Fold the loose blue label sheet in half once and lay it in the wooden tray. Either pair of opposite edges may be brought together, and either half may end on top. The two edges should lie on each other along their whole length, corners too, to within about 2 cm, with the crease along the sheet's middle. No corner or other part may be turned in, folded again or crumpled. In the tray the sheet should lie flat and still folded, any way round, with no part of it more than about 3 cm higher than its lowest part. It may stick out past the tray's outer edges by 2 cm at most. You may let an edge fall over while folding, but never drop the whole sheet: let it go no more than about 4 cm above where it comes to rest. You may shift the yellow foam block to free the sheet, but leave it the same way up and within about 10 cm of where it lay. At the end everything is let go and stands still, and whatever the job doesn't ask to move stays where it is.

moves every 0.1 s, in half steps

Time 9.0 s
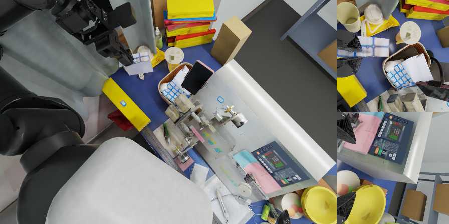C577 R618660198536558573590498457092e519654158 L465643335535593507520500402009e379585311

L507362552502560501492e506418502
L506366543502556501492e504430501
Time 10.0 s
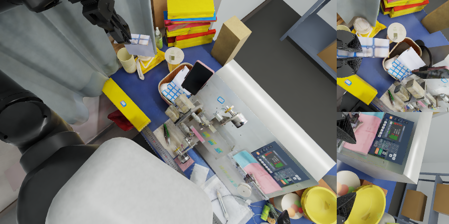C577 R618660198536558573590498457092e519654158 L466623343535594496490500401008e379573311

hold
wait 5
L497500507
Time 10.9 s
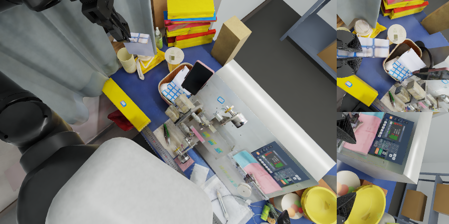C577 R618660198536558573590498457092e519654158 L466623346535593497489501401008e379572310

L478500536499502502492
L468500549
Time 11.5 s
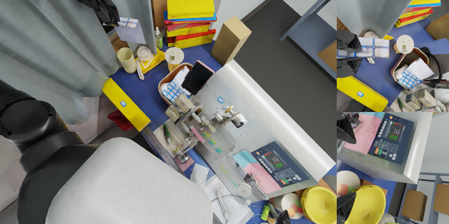C577 R618660198536558573590498457092e519654158 L453622362536593495485501401009e375569305

L421504557
L416504550
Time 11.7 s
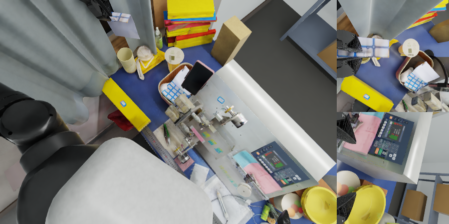C577 R618660198536558573590498457092e519654158 L445622368536593495485501401009e374568303

L411506546
L418510542499494502492
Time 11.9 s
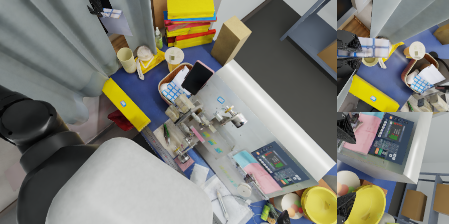C577 R618660198536558573590498457092e519654158 L437622372536593496485501401009e373568301

L426516535499490502492
L445524527499484502492
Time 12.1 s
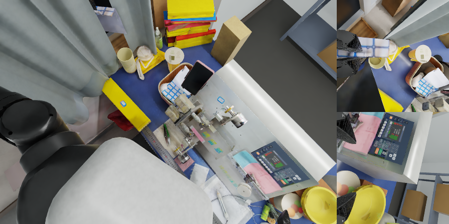C577 R618660198536558573590498457092e519654158 L432624375536593496487501401009e372568301

L456530526500480500492
L481538521498476499492
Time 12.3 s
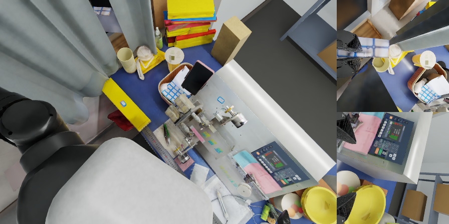C577 R618660198536558573590498457092e519654158 L426628378535593500497501400009e372568300

L491542518498470499492
L510548513498466499492
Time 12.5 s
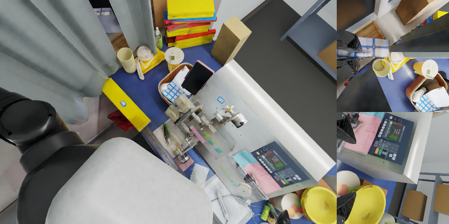C577 R618660198536558573590498457092e519654158 L426632381536593504510501400009e372569300

L521554509498464499492
L528556507498466499492
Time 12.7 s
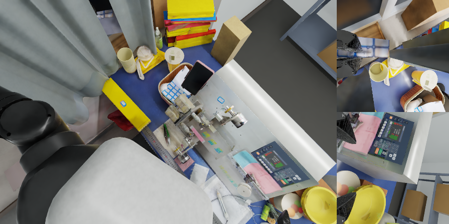C577 R618660198536558573590498457092e519654158 L427638382535593509523501403009e372571301

L528556507500464500492
L529554508500464500492
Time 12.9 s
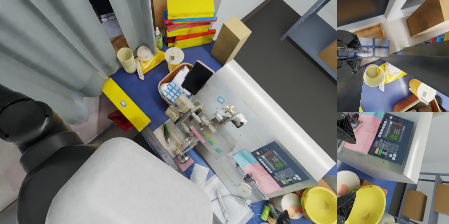C577 R618660198536558573590498457092e519654158 L429642383534593513534501406008e373572303

L529554508498466499492
L527548509498468499492
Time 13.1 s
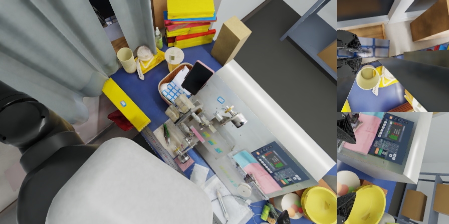C577 R618660198536558573590498457092e519654158 L432648384532593517546501411008e374576305

L522544508498470499492
L519534508498476499492
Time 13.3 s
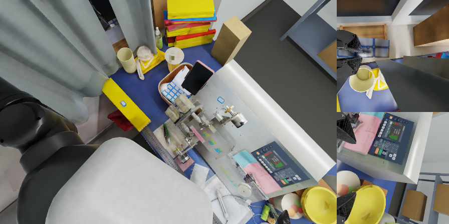C577 R618660198536558573590498457092e519654158 L434653385529593521557501418009e376579308

L515528507498480499492
L511520506500486500492
